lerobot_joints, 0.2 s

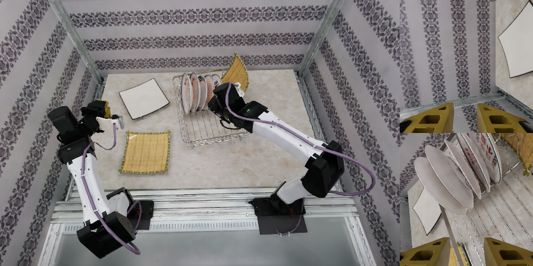R joints 41 83 75 -33 16 67, 339 -62 249, 72 27 -65, -28 -74 -62, 26. L joints 31 49 52 -23 40 103, 297 340 316, 93 -23 -29, -28 6 -96, 17. Camera -196 -2 939, 51 1 -86, -2 -100 -2
{"right_j1.pos": 40.8, "right_j2.pos": 83.2, "right_j3.pos": 75.1, "right_j4.pos": -33.5, "right_j5.pos": 16.2, "right_j6.pos": 67.5, "right_grip.pos": 28, "left_j1.pos": 30.5, "left_j2.pos": 49.5, "left_j3.pos": 51.6, "left_j4.pos": -23.4, "left_j5.pos": 40.3, "left_j6.pos": 103.4, "left_grip.pos": 19}

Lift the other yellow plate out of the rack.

{"right_j1.pos": 28.1, "right_j2.pos": 88.7, "right_j3.pos": 86.7, "right_j4.pos": -50.2, "right_j5.pos": 10.6, "right_j6.pos": 44.1, "right_grip.pos": 28, "left_j1.pos": 30.5, "left_j2.pos": 49.5, "left_j3.pos": 51.6, "left_j4.pos": -23.4, "left_j5.pos": 40.3, "left_j6.pos": 103.4, "left_grip.pos": 19}
